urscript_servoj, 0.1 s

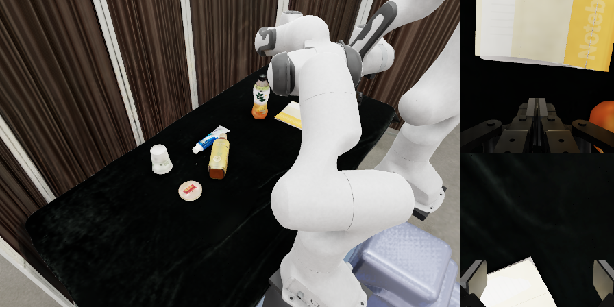R joints -16 -1 -10 -162 -1 161 33, 328 -415 77, 0 0 -100, -97 25 0, 85. L joints -40 59 -7 -57 7 116 72, 564 -291 91, 0 1 -100, -29 96 1, 1. Camera -100 618 789, 53 -48 -70, -68 -74 0
servoj([-0.2846, -0.0231, -0.1822, -2.8266, -0.0181, 2.8056, 0.5833]) # right
rq_move(0) # right
servoj([-0.6971, 1.0349, -0.1245, -0.9929, 0.1232, 2.0175, 1.2512]) # left
rq_move(251) # left

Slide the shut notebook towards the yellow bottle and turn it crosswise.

servoj([-0.2810, 0.0059, -0.1791, -2.8265, -0.0010, 2.8343, 0.5739]) # right
servoj([-0.6969, 1.0454, -0.1257, -0.9940, 0.1219, 2.0326, 1.2515]) # left
rq_move(255) # left
